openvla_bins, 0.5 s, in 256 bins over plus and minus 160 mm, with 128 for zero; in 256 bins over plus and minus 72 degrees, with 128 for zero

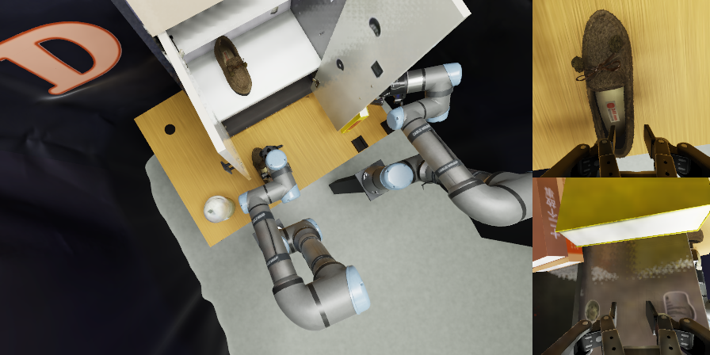R 359 -339 963, -90 4 43, 0 100 -9, 42. L 45 -16 1184, 3 16 99, 93 -38 3, 41. Camera 1288, 0 -8 -100

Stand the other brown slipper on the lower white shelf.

128 128 128 128 128 128 121 129 129 147 128 128 128 122
